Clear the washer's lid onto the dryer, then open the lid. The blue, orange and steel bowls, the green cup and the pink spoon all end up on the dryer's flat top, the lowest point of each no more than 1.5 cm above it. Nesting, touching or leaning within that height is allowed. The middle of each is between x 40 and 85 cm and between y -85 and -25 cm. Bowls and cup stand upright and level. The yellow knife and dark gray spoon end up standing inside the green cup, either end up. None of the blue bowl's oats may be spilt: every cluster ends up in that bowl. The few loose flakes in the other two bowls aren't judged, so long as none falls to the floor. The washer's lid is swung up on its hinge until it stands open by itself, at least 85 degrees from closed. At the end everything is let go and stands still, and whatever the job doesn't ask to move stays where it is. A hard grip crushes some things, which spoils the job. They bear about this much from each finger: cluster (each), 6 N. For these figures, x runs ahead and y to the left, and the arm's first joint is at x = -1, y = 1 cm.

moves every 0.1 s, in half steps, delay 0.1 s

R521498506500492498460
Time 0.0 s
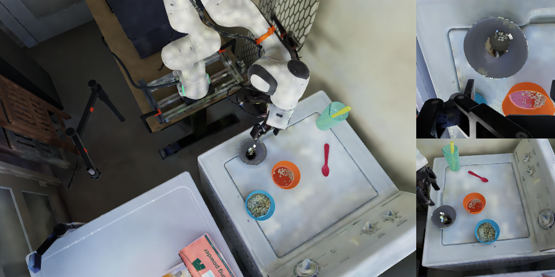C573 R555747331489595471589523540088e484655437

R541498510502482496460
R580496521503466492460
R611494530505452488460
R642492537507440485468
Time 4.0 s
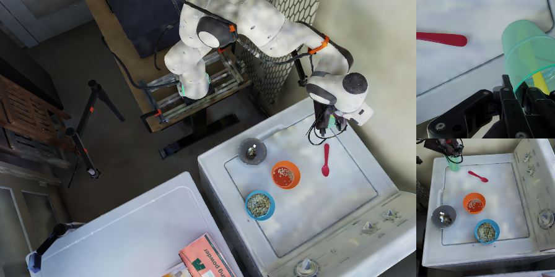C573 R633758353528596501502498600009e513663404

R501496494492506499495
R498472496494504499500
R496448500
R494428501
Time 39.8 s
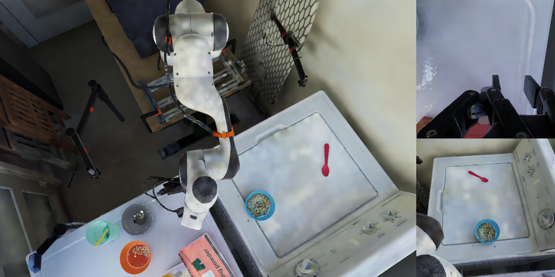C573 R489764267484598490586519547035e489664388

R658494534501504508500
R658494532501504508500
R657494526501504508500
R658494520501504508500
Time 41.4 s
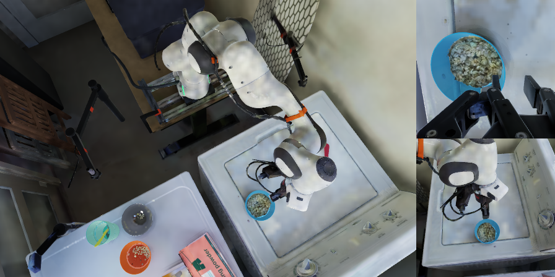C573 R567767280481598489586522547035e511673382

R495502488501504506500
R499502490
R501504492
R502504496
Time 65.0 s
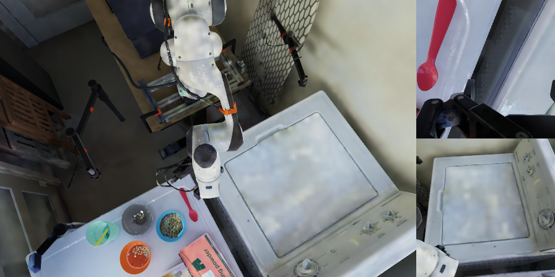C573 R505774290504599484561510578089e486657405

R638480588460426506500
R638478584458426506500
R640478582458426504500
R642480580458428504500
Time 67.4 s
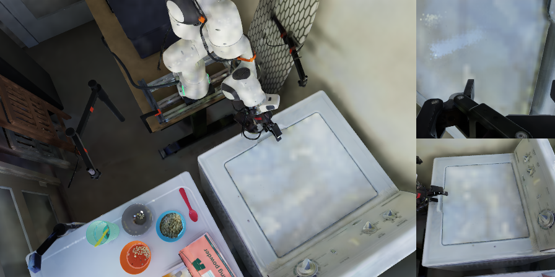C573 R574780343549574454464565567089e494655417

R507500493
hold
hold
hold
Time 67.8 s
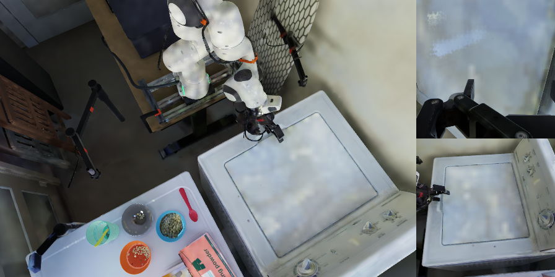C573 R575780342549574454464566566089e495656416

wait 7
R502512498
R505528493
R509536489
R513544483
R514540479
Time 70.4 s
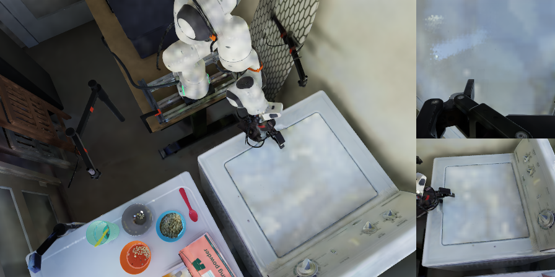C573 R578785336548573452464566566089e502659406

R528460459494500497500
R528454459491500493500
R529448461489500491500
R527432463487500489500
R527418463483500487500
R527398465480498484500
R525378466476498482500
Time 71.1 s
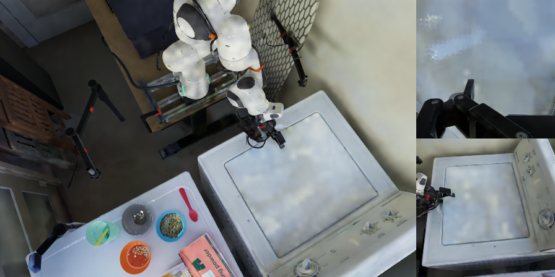C573 R578785336548574453463566566089e501658407

R525358466474498478500
R525346466472498478500
R525334466472498476500
R523326466472500474500
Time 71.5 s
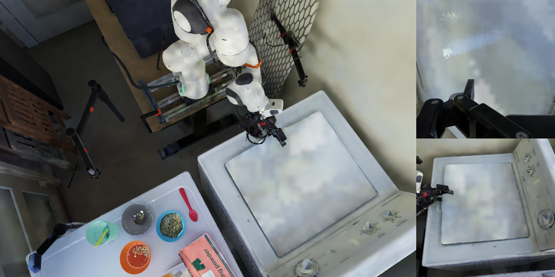C573 R578778337551570450463570561089e498657412

R523318464474500474500
R523312464474500476500
R524308460476500476500
R524304458478502478500
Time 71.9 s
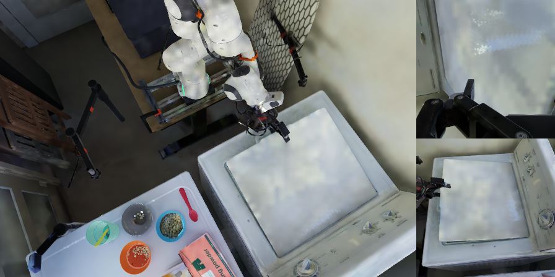C573 R578764336555563446466577554089e491655421

R530300449480502480500
R533300443480504482500
R538298432482504484500
R541298424484504483500
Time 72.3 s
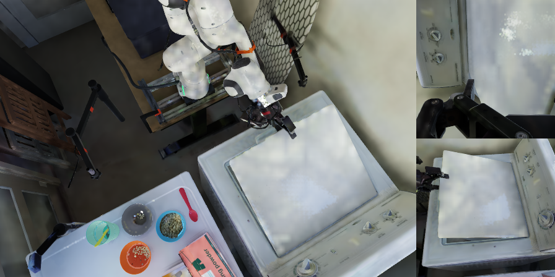C573 R580747333558557442470582549089e483655431

R546296411487504485500
R552300403487504487500
R557306392487506489500
R560316384489506489500
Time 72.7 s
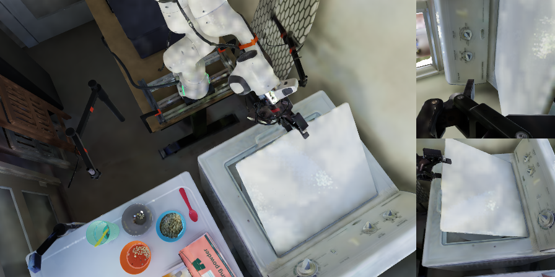C573 R585725325559551438473585545089e477655435

R567326370489506491500
R573330357489506493500
R582338340489506493500
R587348326490506495500
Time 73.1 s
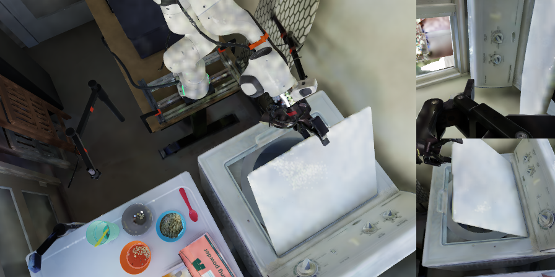C573 R592705312559547435476588542089e480655430

R595362311488506495500
R600374300486506497500
R606394290486506497500
R609410283486506497500
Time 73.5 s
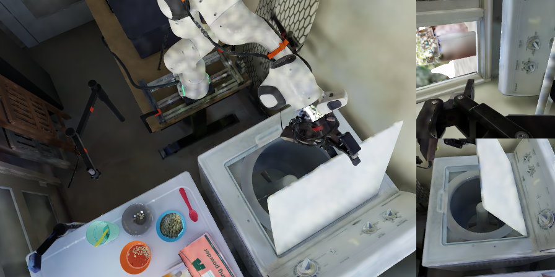C573 R603686291559543431480590539089e490656416

R607432284484506497500
R605450286484506497500
R595472303486506497500
R586486318488504499500
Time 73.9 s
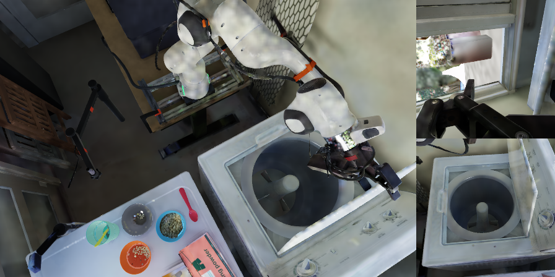C573 R616675267559536427483593533089e506663398

R569500349492504501500
R555506377
R535508419
R520506456
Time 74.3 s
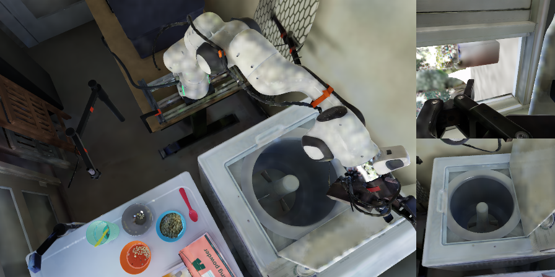C573 R625673248558532425485595529089e517675383

R492502519
R481504538
R456504588
R459510580
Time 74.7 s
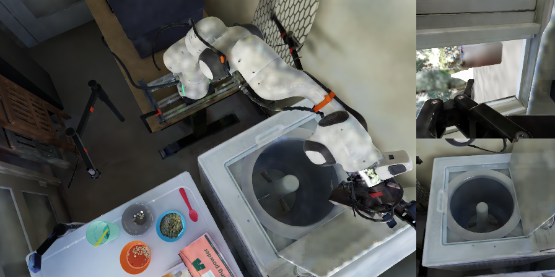C573 R625672247558530424486595527089e518677381

R464516566504502504500
R470520541506504503500
R478522520504504504500
R485522511
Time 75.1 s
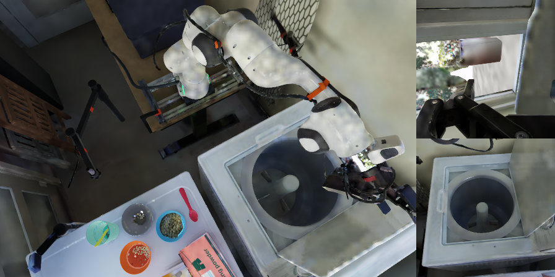C573 R622671255559531425485595527089e513670388

R489518507
R492512505
R496504504
hold
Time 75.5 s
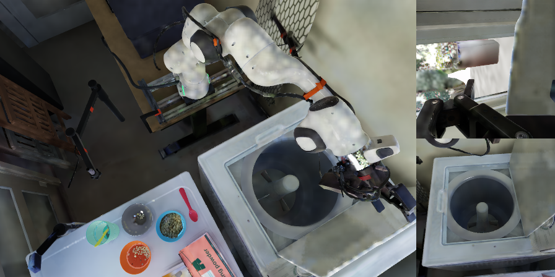C573 R620674256557532425484595528089e512669390

hold
hold
hold
hold
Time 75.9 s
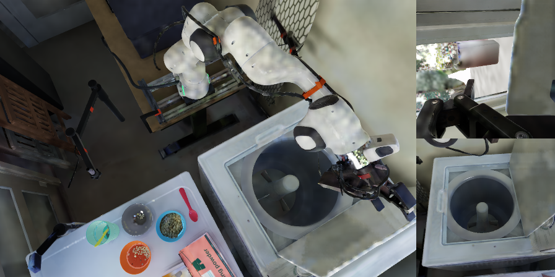C573 R620674257557532425484595529089e512668390

hold
hold
hold
hold
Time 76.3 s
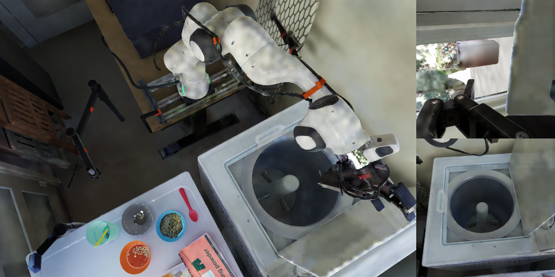C573 R620674257557532425484595529089e512668390

hold
hold
hold
hold
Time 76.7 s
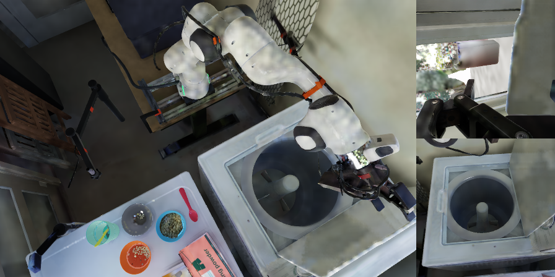C573 R620674257557532425484595529089e512668390

hold
hold
hold
hold
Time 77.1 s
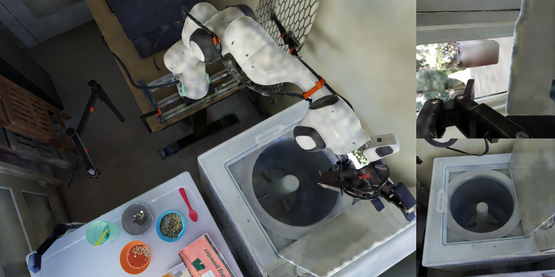C573 R620674257557532425484595529089e512668390

done
